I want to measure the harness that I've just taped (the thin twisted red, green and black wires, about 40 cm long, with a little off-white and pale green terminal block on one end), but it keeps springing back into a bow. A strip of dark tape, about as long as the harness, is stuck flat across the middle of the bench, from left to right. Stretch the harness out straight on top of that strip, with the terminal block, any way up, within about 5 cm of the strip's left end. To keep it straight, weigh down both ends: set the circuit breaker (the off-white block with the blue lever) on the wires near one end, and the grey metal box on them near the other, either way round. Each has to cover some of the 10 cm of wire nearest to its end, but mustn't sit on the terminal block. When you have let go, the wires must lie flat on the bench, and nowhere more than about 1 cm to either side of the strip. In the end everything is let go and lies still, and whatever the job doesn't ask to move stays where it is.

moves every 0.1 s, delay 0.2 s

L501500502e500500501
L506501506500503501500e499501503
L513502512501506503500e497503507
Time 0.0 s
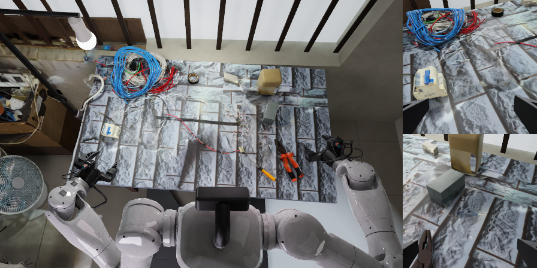C570 R616783346470560574592500538089e629714226 L411778329530558576591505460090e443763225

L520502519502508504500e496505511
L526502524503511505500e495506515
L532500528504514507500e493506519
L537499532504515509500e492507522
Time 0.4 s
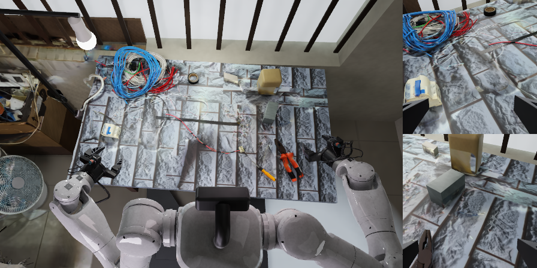C570 R616783346470560574592500538089e629714226 L418780335535559573586511450090e442765229

L543498534506517510500e491506525
L549496534507520512500e490506527
L553495533507521513500e489505530
L556492532509523515500e489504533
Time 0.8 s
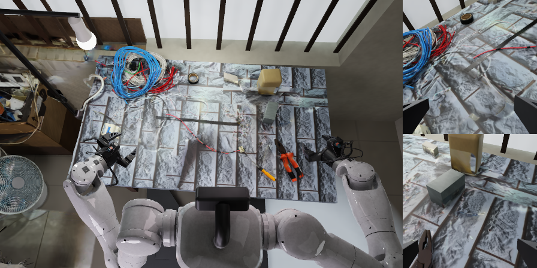C570 R616783346470560574592500538089e629714226 L435780349543560567569526432090e438767238

L557492529510523517500e489502534
L559491526511524518500e488500535
L559490521512525519500e488498536
L557491517513525521500e488496536
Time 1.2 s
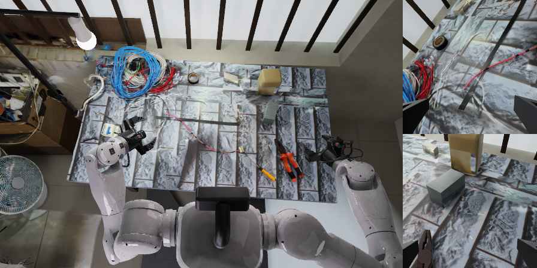C570 R616783346470560574592500538089e629714226 L457779361549564559534548419090e433768250

L556492513514526522500e488494536
L553494508514526522500e488492535
L548496504515525523500e489490534
L543498501515525523500e489488532
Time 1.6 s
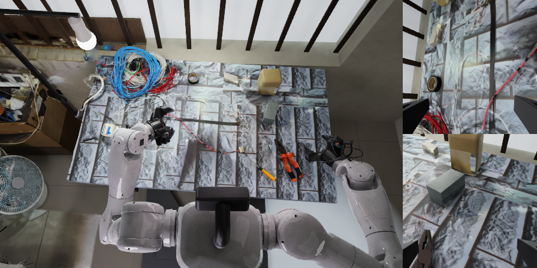C570 R616783346470560574592500538089e629714226 L480777367548570553486566426090e428766264

L538501497515525523500e488486531
L531504495515524524500e488485529
L525507493514523524500e489484527
L520508493513521523500e490483525
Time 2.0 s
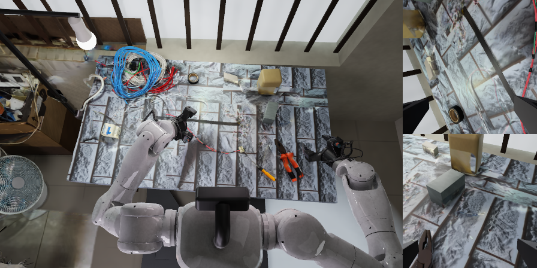C570 R616783346470560574592500538089e629714226 L495778366541575552441565453090e423761275

L514510492512520522500e490483522
L510511492511519521500e490483519
L505512492510518520500e490483517
L501511493510517518500e490483514
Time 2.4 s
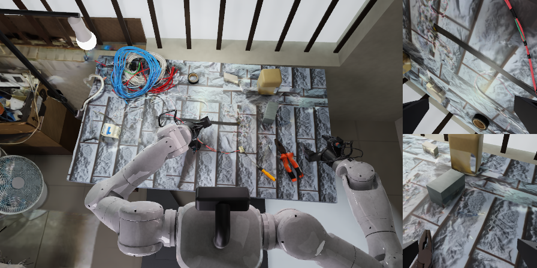C570 R616783346470560574592500538089e629714226 L502783363531579554412546484090e419755284

L497511494509514517500e491484511
L495511494507512516500e493486510
L495510494505511514500e494487509
L494508496505509511500e494489507
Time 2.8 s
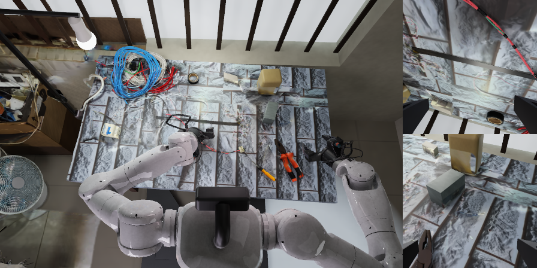C570 R616783346470560574592500538089e629714226 L502788360523579557403522508090e416749289

L494506498504507509500e494491504
L495505498502505507500e496493503
L496502499502503504500e497496502
L497500500e498498500
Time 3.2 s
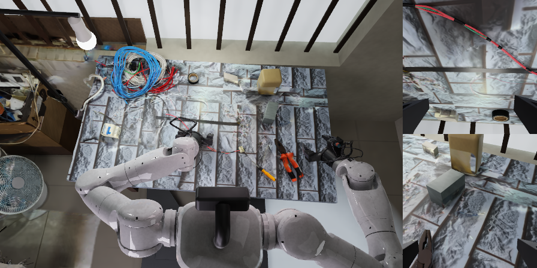C570 R616783346470560574592500538089e629714226 L500791358519579558402509519090e414746291

hold
hold
hold
hold
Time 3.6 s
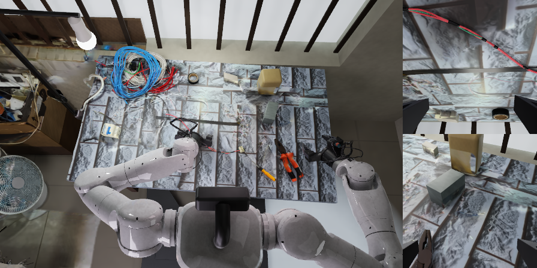C570 R616783346470560574592500538089e629714226 L499791358518579559402507521090e414745293

L506501500499502499500e502500503
L523504499498507498500e508500511
L545507496497513497500e518500522
L565508491497520496500e527498532
L577509486496525497500e534492539
L579511480496529499500e541484545
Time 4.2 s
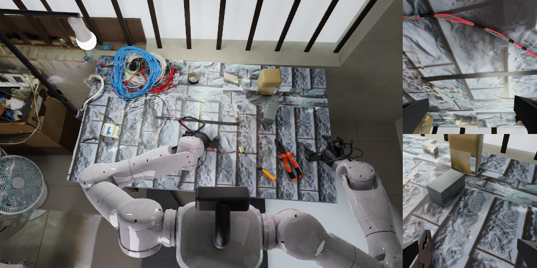C570 R616783346470560574592500538089e629714226 L516795356532580551408513538090e420744300

L574512476496531502500e545475547
L559516475497531507500e549466545
L542517480498529510500e550458541
L524519488499526514500e549453534
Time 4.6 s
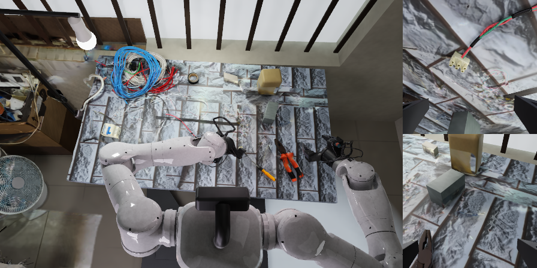C570 R616783346470560574592500538089e629714226 L546802345547584525433516572090e436735316

L508517500501521516500e547452526
L497512511503516516500e542454518
L490507518504512514500e535459511
L489503519503508511500e526468506
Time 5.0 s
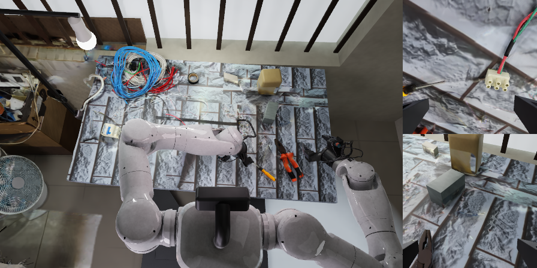C570 R616783346470560574592500538089e629714226 L550810342534594509456507590090e453719328

L492500514502504507500e516480503
L498499508502501503500e507491501
L500499502
hold
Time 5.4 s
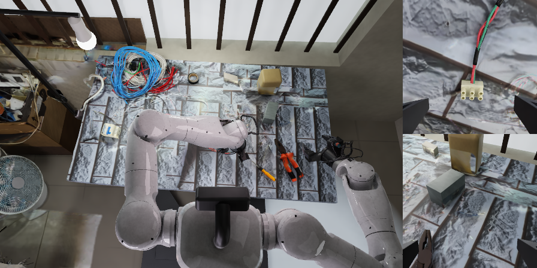C570 R616783346470560574592500538089e629714226 L547811347525596509463500593090e461710331

hold
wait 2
L504511501500501500500e507505499
L510530502500504500500e519514497
L511535501500505500500e522517496
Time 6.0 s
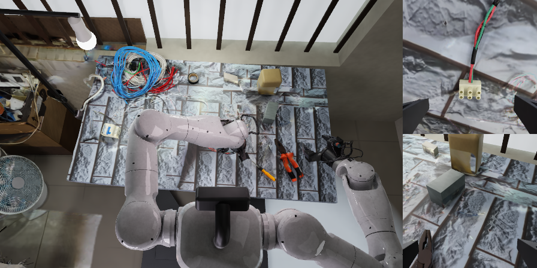C570 R616783346470560574592500538089e629714226 L547812348524596510463500593090e463710331

L505520498e513510498
L502506499
hold
hold
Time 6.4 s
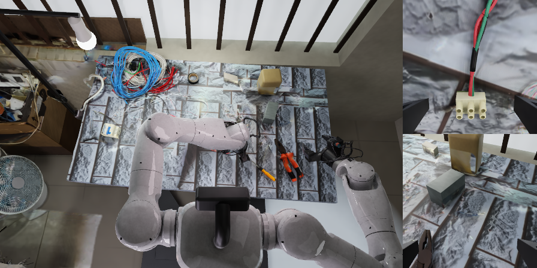C570 R616783346470560574592500538089e629714226 L550820348524597509467500595090e468713330

hold
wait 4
L500500500500500500460
L500500500500500500460
L500500500500499500460
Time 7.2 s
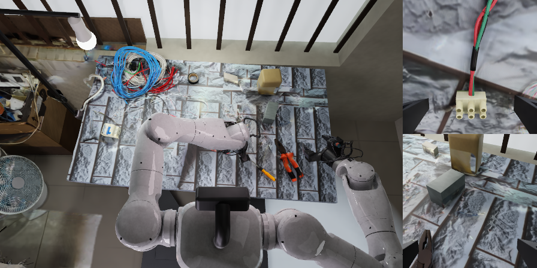C570 R616783346470560574592500538089e629714226 L550821348525596509467500595076e468714330

L500500500500499500460
L500499500500499500460e505493500
L500499500500499500472e505491501
L498495502500495501476
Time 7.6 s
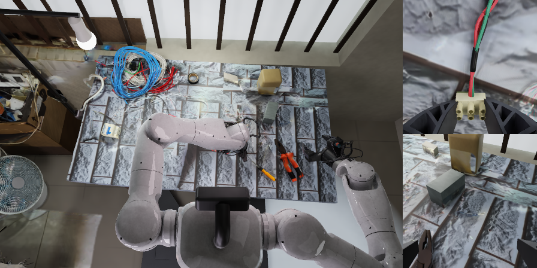C570 R616783346470560574592500538089e629714226 L550821348525596509466500594025e468713330

L498492503500489500476
L497492505499484500476
L496494506499481501490
L496495507499480501490
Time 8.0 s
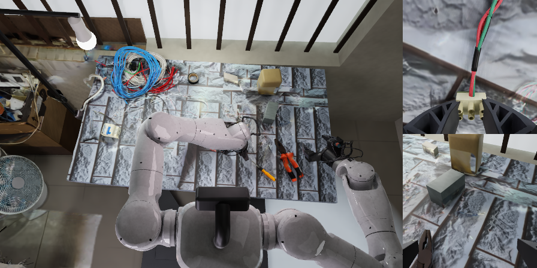C570 R616783346470560574592500538089e629714226 L549818349522597512454500589025e468712330

L496497507498480501490
L494499508498480501490
L494500510498480501490
L494500509498480502490
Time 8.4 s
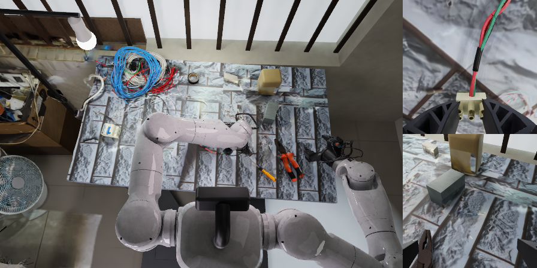C570 R616783346470560574592500538089e629714226 L547817353517597516430500572025e467714330

L494499509498480502490
L495499507498480501490
L494500509498480501490
L494500508498480501490
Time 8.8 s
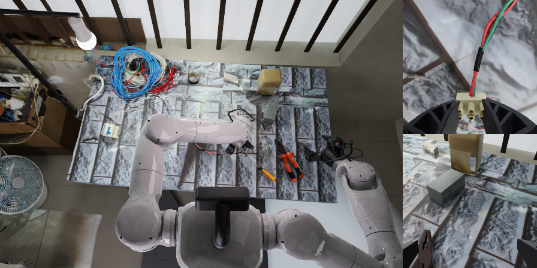C570 R616783346470560574592500538089e629714226 L544816357510598517413500549025e468716330

L495500508498480501490
L495500508497481501490
L494499508497480501490
L494499508498480501490
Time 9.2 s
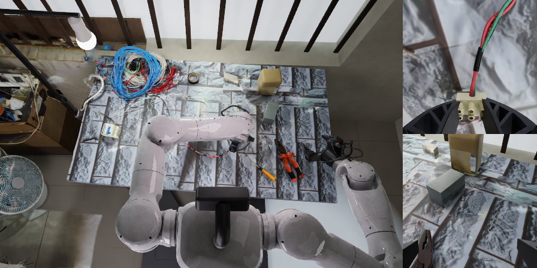C570 R616783346470560574592500538089e629714226 L542816361504599516403500523025e470719329

L495500507497480500490
L495500507497480500490
L494499508497480500490
L495499507497480500490
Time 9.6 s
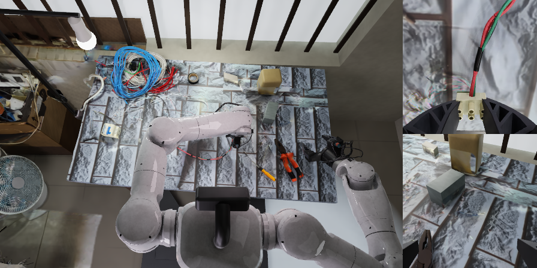C570 R616783346470560574592500538089e629714226 L539816365500599514400500494025e471721328

L495499508498480500490
L495498507498480500490
L495497507497480500490
L496496507497480499490
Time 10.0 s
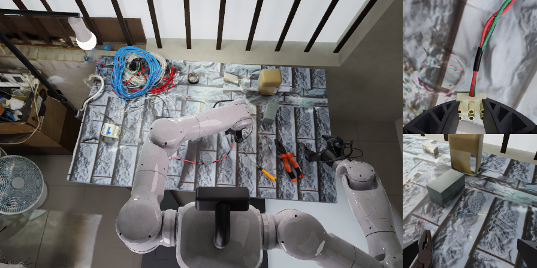C570 R616783346470560574592500538089e629714226 L536816369497599510406500466025e472722328

L496495507498480499490
L495493506498481499490e503493501
L496492506497480499490e503491502
L495489510499480499490
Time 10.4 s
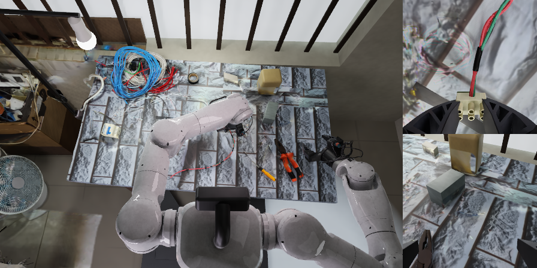C570 R616783346470560574592500538089e629714226 L534814371497600505419500441025e473723327

L495489509499480499490
L495489508498481499490
L495489509498480499490
L496489508499480498490
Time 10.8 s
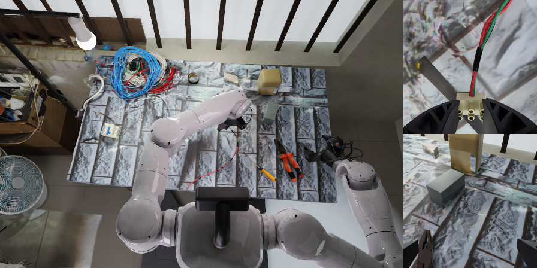C570 R616783346470560574592500538089e629714226 L532811375497600503439500421025e473721328

L496489508499480498490
L496490508499482498490
L496491507499484499490
L498494503499491499490e501492502
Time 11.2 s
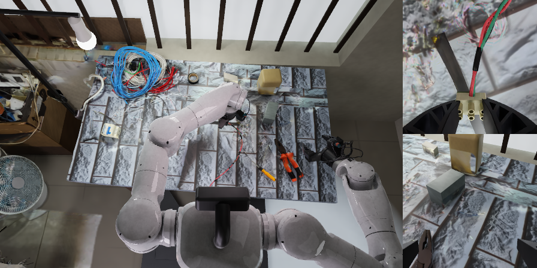C570 R616783346470560574592500538089e629714226 L530808378499600501463501407025e473720328

L500496501e501492502
L499497502
L500498500
L501498499
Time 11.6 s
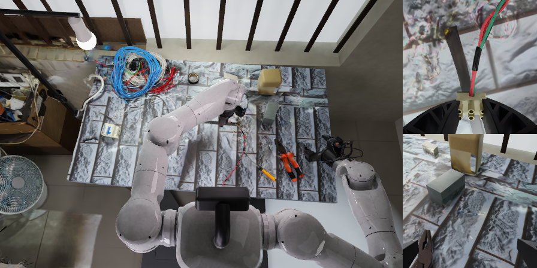C570 R616783346470560574592500538089e629714226 L529807379500600500470500405025e472719328

L501498499
hold
hold
hold
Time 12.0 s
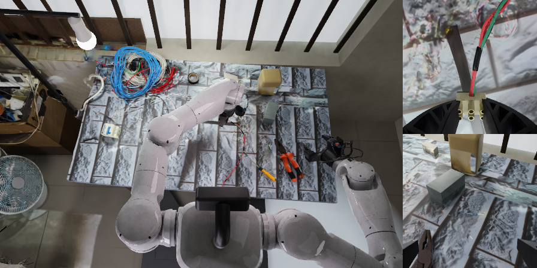C570 R616783346470560574592500538089e629714226 L529806379500600500470500405025e472719329

hold
L482504507500497502490e493499501
L436516523501490506490e474498504
L376527538502480512490e450496505
L330531537502473516490e433495501
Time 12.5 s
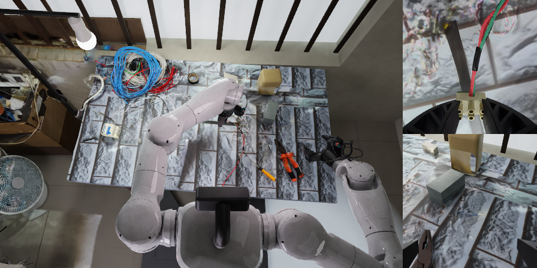C570 R616783346470560574592500538089e629714226 L520809382497600500475500403025e467718329

L389517520502482510490e456496499
L391513506501483509490e457495495
L382513496500481509490e454493492
L386510495500482510490e459495491
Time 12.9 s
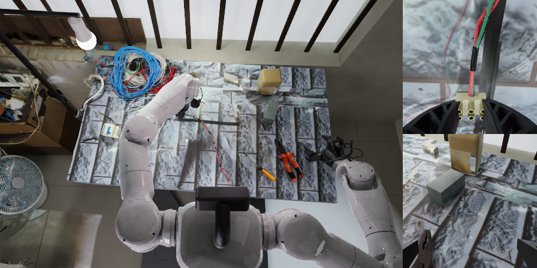C570 R616783346470560574592500538089e629714226 L471818389482598499503499400025e449717328

L452502496500493504490e482497495
L492500499
hold
hold
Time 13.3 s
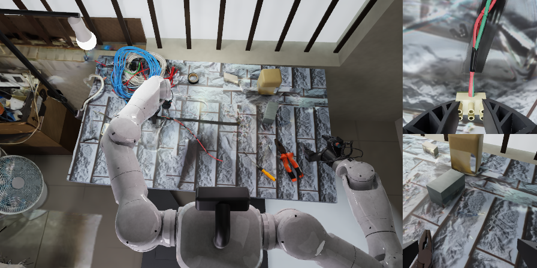C570 R616783346470560574592500538089e629714226 L442820387474596495519500402025e439716326

hold
L500500499500500500540
L500500499500500500540
L499495500500500500540
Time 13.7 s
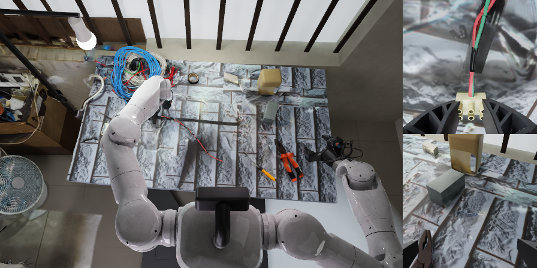C570 R616783346470560574592500538089e629714226 L442820387474597495518500402031e439715326

L499489500500500500538
L499486500500500500524
L499486500500500500511
L499491500
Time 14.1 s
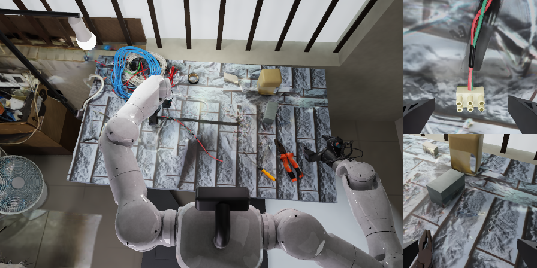C570 R616783346470560574592500538089e629714226 L442817387475597495518500402088e438713326

L499497500
hold
hold
hold
